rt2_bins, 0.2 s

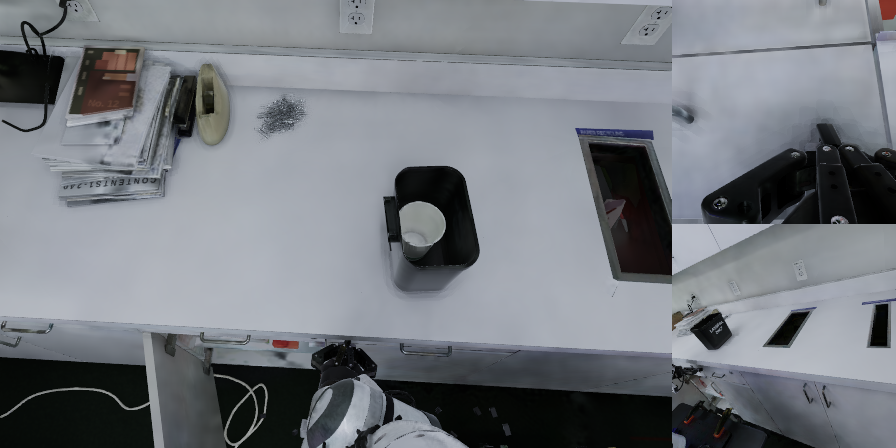R 413 373 -104, 75 -13 -64, 17 99 0, 0. Camera 227 397 792, 45 0 -89, 1 -100 0

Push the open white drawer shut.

0 116 129 131 128 128 128 255
